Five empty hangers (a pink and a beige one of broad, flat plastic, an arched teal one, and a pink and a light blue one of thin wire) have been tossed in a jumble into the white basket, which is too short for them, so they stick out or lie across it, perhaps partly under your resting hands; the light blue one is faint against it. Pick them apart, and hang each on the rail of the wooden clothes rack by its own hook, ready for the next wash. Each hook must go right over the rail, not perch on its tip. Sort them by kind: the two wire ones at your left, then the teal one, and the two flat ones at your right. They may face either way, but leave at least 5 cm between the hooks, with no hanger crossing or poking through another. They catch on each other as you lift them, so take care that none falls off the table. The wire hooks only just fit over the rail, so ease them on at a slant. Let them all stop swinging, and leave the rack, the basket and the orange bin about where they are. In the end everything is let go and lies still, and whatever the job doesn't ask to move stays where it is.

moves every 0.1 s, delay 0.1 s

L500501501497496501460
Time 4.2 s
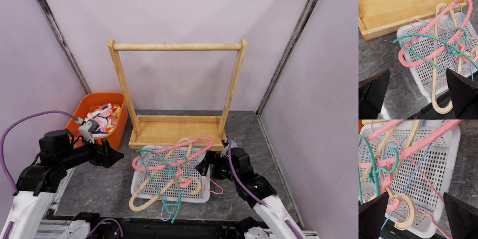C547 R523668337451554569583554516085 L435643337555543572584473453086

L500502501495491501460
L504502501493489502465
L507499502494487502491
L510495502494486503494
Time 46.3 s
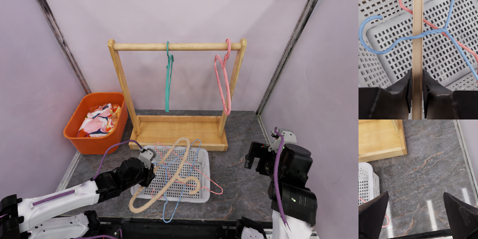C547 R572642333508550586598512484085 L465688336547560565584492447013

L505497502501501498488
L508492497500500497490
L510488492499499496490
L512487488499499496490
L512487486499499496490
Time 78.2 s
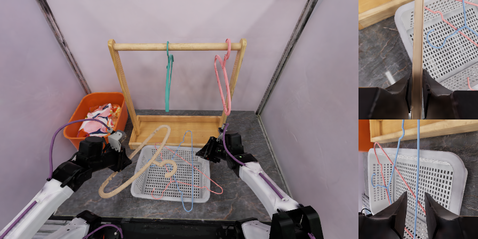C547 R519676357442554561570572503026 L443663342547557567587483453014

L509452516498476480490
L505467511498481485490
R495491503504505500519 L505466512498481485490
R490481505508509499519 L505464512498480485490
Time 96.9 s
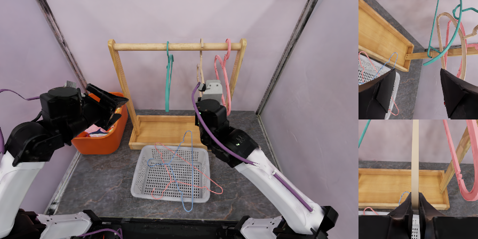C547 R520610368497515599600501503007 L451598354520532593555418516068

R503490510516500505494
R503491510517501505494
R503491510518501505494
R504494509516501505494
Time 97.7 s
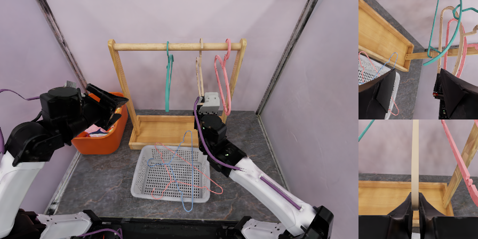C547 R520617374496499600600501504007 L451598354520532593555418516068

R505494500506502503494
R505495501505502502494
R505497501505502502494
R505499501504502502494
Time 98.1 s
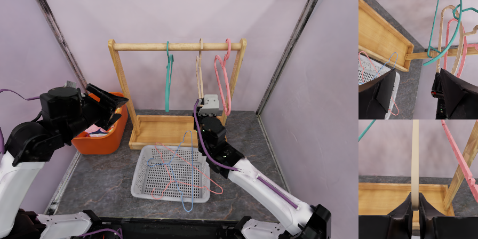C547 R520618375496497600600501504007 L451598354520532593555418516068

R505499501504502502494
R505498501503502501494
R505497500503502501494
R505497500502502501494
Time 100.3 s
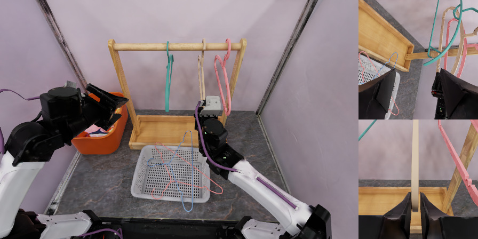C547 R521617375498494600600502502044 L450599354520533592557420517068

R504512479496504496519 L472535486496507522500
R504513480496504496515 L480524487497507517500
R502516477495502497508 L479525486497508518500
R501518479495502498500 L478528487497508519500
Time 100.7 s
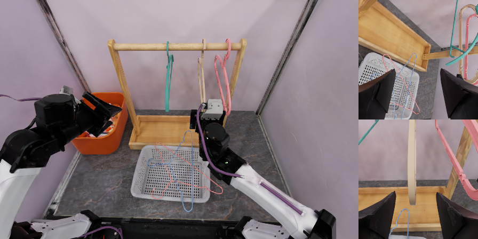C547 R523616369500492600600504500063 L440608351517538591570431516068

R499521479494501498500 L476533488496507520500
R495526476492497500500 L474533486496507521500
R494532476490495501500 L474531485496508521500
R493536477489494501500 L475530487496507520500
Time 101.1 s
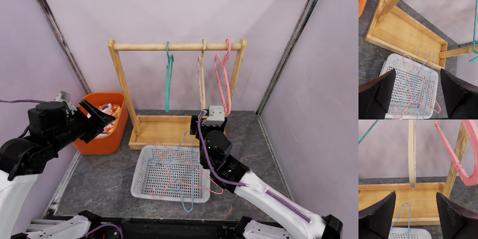C547 R522618363498494600600506502063 L431616348512542590580442516068

R493545482485492504460 L473532487496507521500
R494553487482491506460 L473532487497507522500
R494552492482491506468 L477528489497507519500
R495556490479490507494 L475525489498507520500
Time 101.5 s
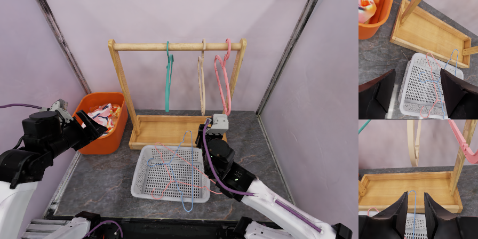C547 R521626358491502600599514508022 L420625344505547588589458517068

R495558488478490509500 L474524491499507521500
R496554487479491508500 L477523492499507519500
R496555483478492509500 L477523492498507519500
R496555481477492510500 L476522492498507519500
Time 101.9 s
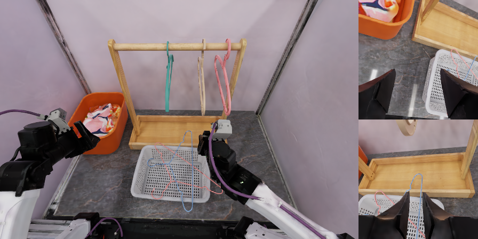C547 R520638354482516597595527514019 L410633340498549587596476516068

R496548483480493508500 L481518494499506516500
R498551481478493509500 L482518492498504514500
R497551478476493510500 L483517493498503513500
R497556474473492512500 L483515492498502511500
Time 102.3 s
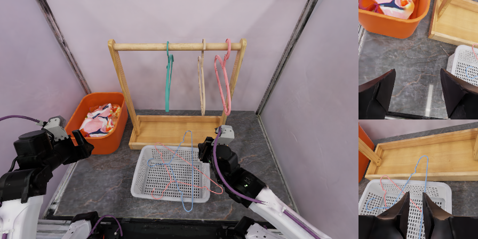C547 R520647351475526593592538514019 L403639337492550586598487516068

R496558470472492512500 L484513491498501509500
R495557468471492513500 L493506496499503506500
R495552469473493512500 L499503499499504504500
R495542474477494509500 L503501502499504502500
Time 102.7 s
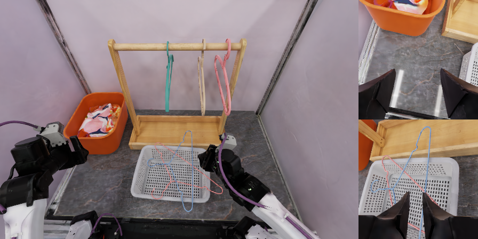C547 R520659344465540585585552511019 L398642335487550585598494518068

R496537476479495508500 L503501502500503501500
R496532478481496506500 L503501502500503501500
R498531480483497505500 L502501502
R499529481484498504500 L502501502
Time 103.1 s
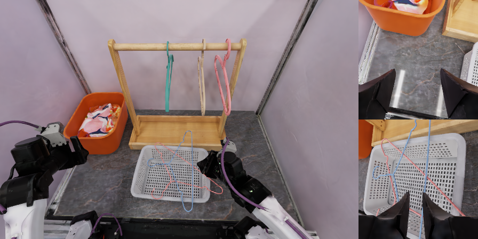C547 R518666338457547577580560507019 L398642335487550585598495517068

R500525484486499503500 L502500502
R501523486488499502500 L502500501
R502522488489499502500
R503523488489499502500
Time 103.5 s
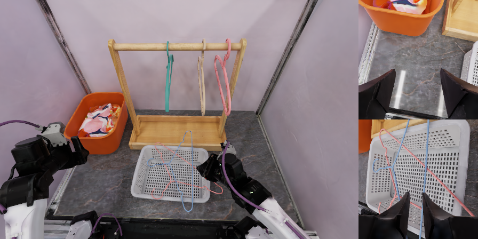C547 R518669336455549574577563505019 L399642335488550586599496516068

R503521489489500502500
R501519489490499502500
R501518489491499502500
R501517490491500501500
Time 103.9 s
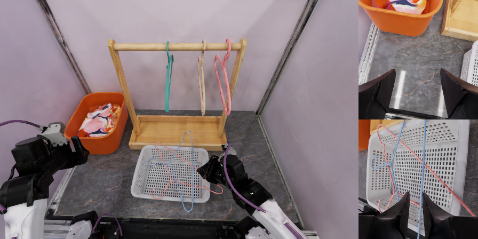C547 R518671335453551572576565504019 L399642335488550586599496516068

R501514492492500500500
R501512493493500499500
R501513494493500499500
R502512494493501499500
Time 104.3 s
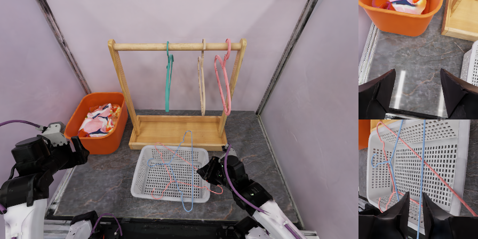C547 R518671334452551571575566503019 L399642335489550586599496516068

R502512495494501499500
R502509496495501499500
R501507497497500499500
R501504499
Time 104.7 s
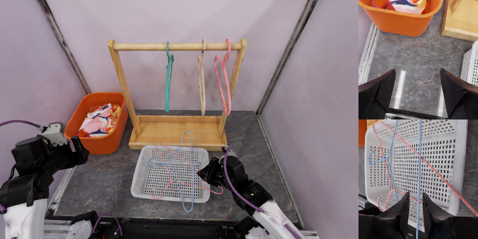C547 R518673332452554569575566500019 L399642335489550586599496516068

hold
hold
hold
hold
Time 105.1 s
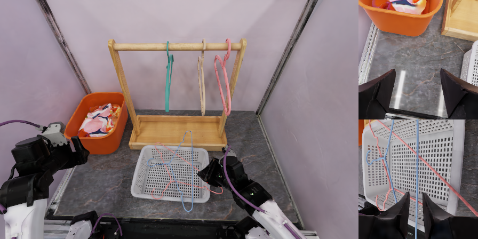C547 R519674332452555569575566499019 L399642335489550586599496516068

R493504506502502501500
R486510513503504503500
R481516514503504503500
R478516514504503503500
R480508514506503503500
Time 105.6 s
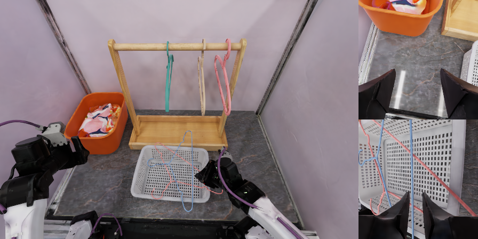C547 R515683333454559566577564495019 L399642335489550586599496516068

R482503513507503504500
R485500512507503504500
R487503509504502502500
R492500506503501502500
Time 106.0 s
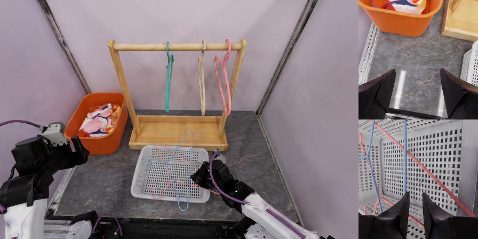C547 R511688334454559567576564496019 L399642335489550586599496516068

R495495505502500502500
R497493503503500502482
R497493503503500501482
R496493502503500501490
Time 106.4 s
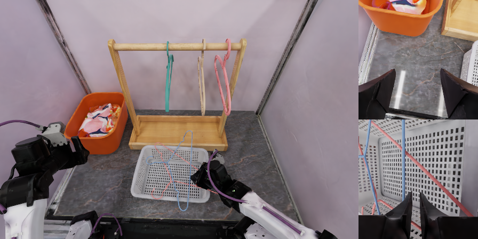C547 R511689335454559567576565496000 L399642335489550586599496516068

R497493503
R497493503
R497493503
R499486502502500501500
R501479501501501500500
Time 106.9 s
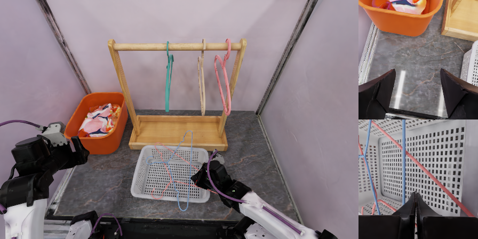C547 R510688335454559567576564496000 L399642335489550586599496516068

R502471501
R502465500500501499500
R502462499
R503462498498500499500
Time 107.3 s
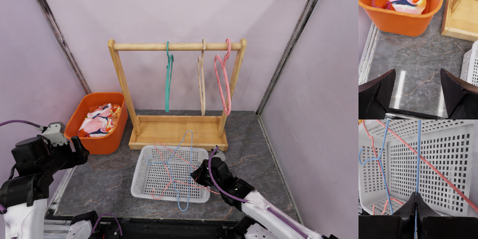C547 R510678336453556569575566498000 L399642335489550586599496516068

R503466498
R502472497498500499500
R502485496
R503495495497499498500
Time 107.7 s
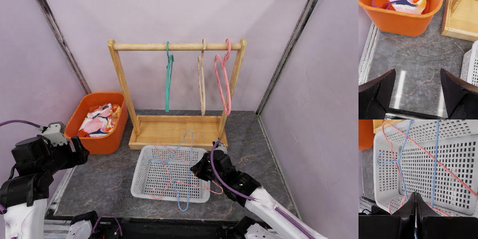C547 R509668336453554570575567499000 L399642335489550586599496516068

R503501496497500498500
R502501497
R501499498
R502499499
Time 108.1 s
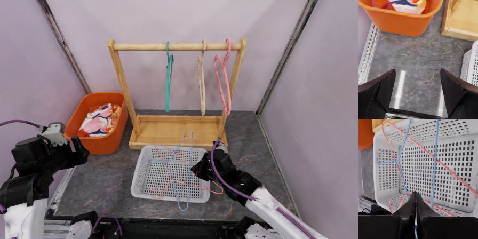C547 R510668336453556569575566498000 L399642335489550586599496516068

R501498499
R500497499
R499498499
hold
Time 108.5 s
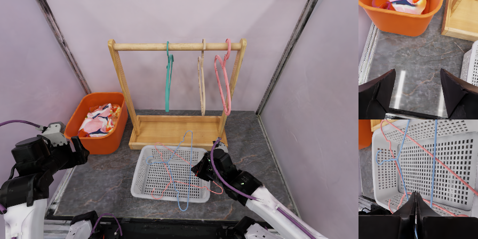C547 R510668335454557568576565497000 L399642335489550586599496516068

hold
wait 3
R504501496499503498536
R508504492498507494536
R509506486498509490530
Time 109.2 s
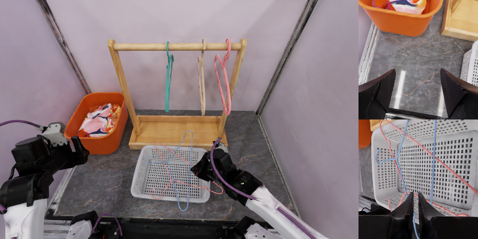C547 R510668333456559568577563495035 L399642335489550586599496516068

R511507482499510487500
R513508478500510485500
R515509477500511484500
R515509477501510484500
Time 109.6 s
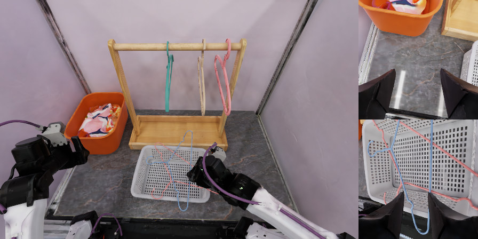C547 R509669326462564567582556493036 L399642335489550586599496516068

R515509481502510485500
R516509488502510487500
R515507492503508489500
R513505495503506491500
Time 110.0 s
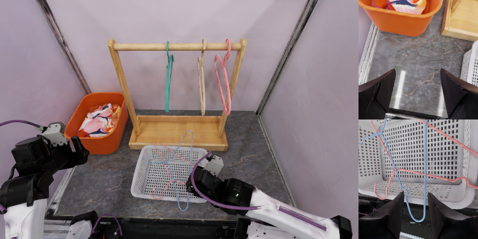C547 R509671319471568568588547490036 L399642335489550586599496516068

R511504495503504493500
R509503495503503493500
R509503499503503494500
R507503499503503494500
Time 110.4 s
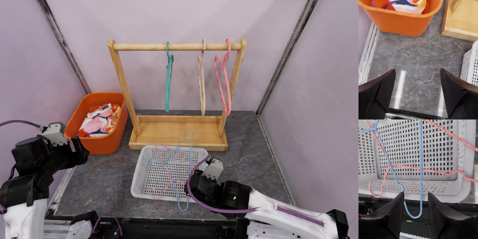C547 R509672316473569568589544490036 L399642335489550586599496516068

R507503499503502494500
R506503497503501494500
R507502499503502495500
R508502501503503496500
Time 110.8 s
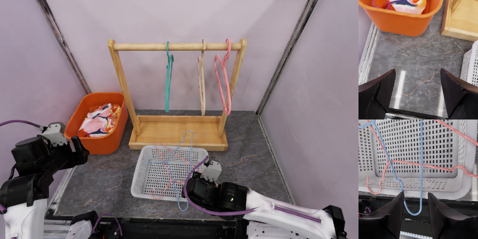C547 R509673314474569567590542491036 L399642335489550586599496516068

R509501504503503496500
R509501504503503496500
R508501504503502496500
R508501504503502496500
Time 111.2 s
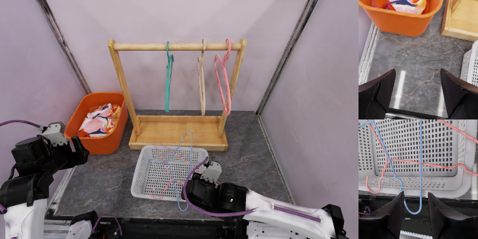C547 R509673314475569568590542490036 L399642335489550586599496516068

R507501504503502496500
R505501503502501497500
R503501502
hold
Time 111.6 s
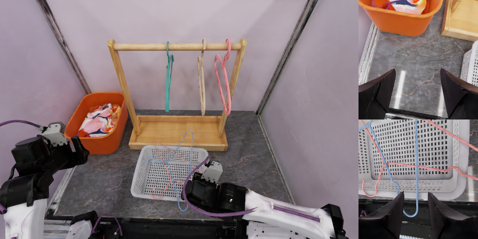C547 R511673315478569569591540490036 L399642335489550586599496516068

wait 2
R494510504501499501500
R488520508502499502500
R485529508502499502500
R486534507
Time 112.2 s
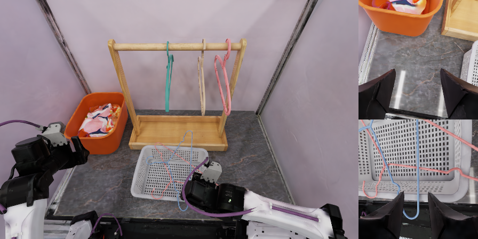C547 R509677316478568570591540490036 L399642335489550586599496516068

R487529507501498501500
R488524506500498502500
R490521505
R492521504499499501500
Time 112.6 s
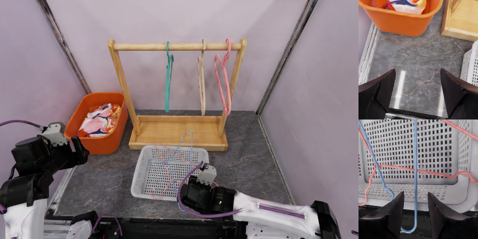C547 R507684317478568570591539491036 L399642335489550586599496516068

R495514502
R497507501500500500500
R498503500500500500464
R499503500500500500464
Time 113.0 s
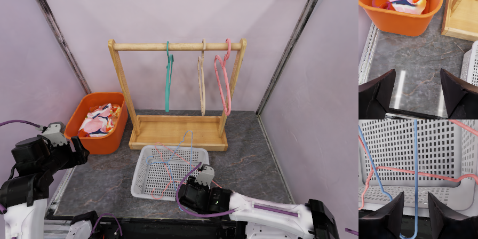C547 R506686318478568570592539490024 L399642335489550586599496516068

R499503501500500500477
R499503501
R499503501
R499502500
R503497499499499499497
R506492497497498497497
R507483497497498496497
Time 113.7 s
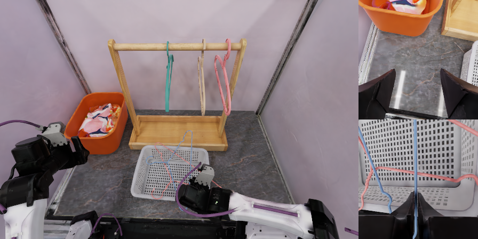C547 R506686318479568570592539490004 L399642335489550586599496516068

R508474496497498496497
R504464498498499499497
R502459498
R500461499500500501497
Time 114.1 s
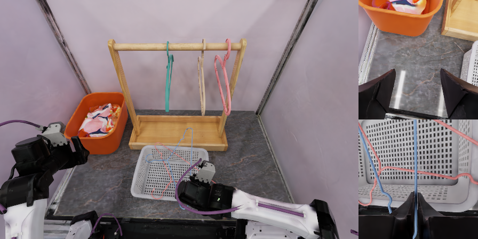C547 R506677318479568570592538491004 L399642335489550586599496516068

R499466499500500502497
R502482499
R504492499
R503497499
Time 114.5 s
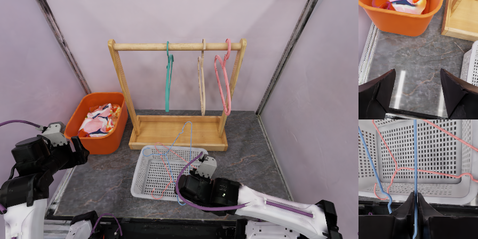C547 R506669318477567570591540491004 L399642335489550586599496516068

R502497499
R501496499
R500496499
R499496499
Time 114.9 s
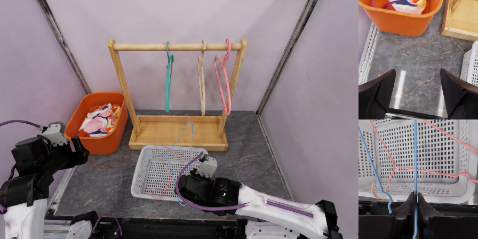C547 R506668318478568570592539491004 L399642335489550586599496516068

R499498499
hold
hold
hold
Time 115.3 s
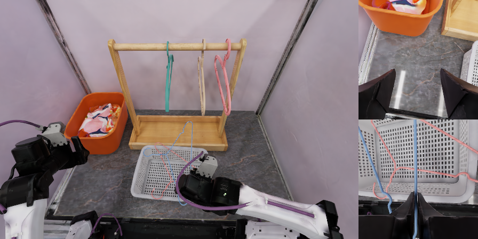C547 R506668318478568570592539491004 L399642335489550586599496516068

R487493504500501507497
R474486509500502514497
R468483511501502517497
R461478515501503521497
R457476518502503522497
R455474519502503523497
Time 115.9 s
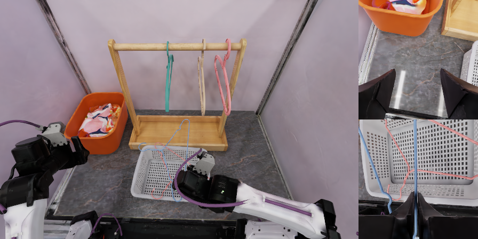C547 R498664321471564571586550489004 L399642335489550586599496516068

R453472521502503524497
R452470522502503524497
R451467523503503525497
R462473518503502520497
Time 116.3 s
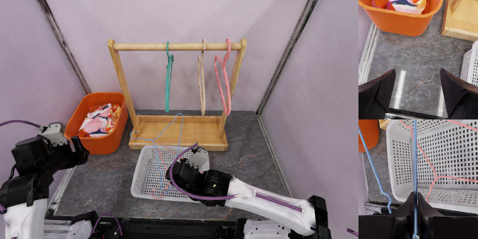C547 R486658327464558573575564487004 L399642335489550586599496516068

R463473518503502521497
R463471519502502522497
R457467523503503525497
R454464525503502526497
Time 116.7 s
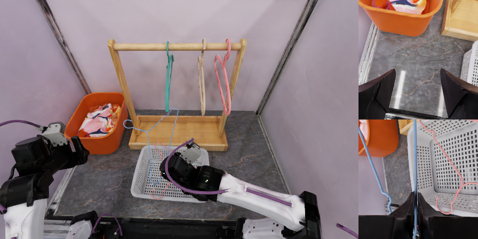C547 R477653332458551575565575486004 L399642335489550586599496516068

R453463525504502527497
R455461525504502527497
R455460525505502528497
R456459526505501529497
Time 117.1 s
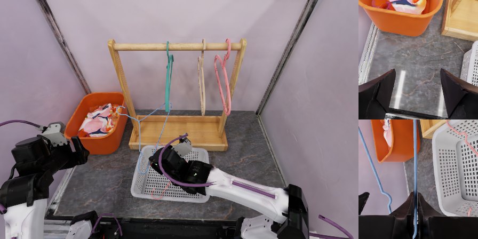C547 R465647339452541578550585486004 L399642335489550586599496516068

R459460524505501527497
R460458525505501528497
R460456525505501529497
R464458523505500528497
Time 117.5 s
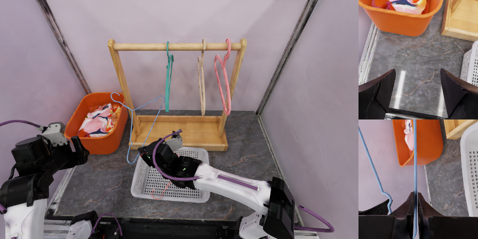C547 R453640348447528580530594487004 L399642335489550586599496516068

R465458524505500528497
R465456525506500529497
R471458520506500526497
R473457520507499527497
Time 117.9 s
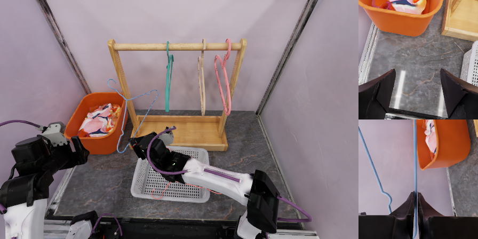C547 R444635354445517582514598488004 L399642335489550586599496516068

R475456520508499528497
R474450522510499530497
R475447522511499531497
R478444519512497530497
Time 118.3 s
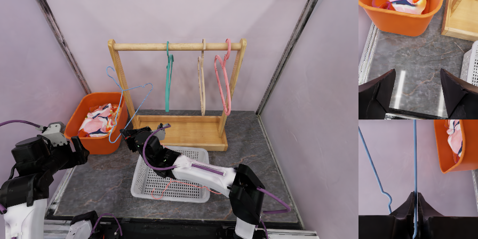C547 R436628361445503583494600493004 L399642335489550586599496516068

R482439516513496530497
R486437517514493529497
R489437517514491527497
R495447524513490522497
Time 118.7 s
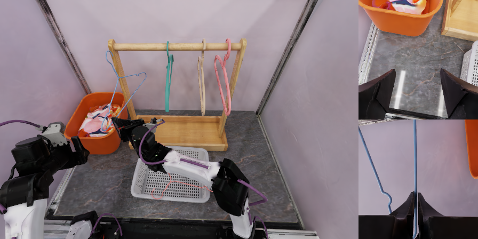C547 R430616368445483582472596501004 L399642335489550586599496516068

R500457531512490517497
R502470522509491512497
R503484524506494506497
R502496523504495502497
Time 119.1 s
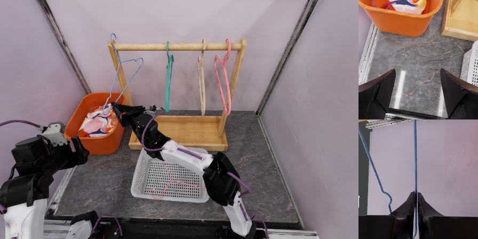C547 R431609380445473579463593506004 L399642335489550586599496516068

R500495516503495502497
R502497515503496502497
R503496514503497502497
R502500510504497503497
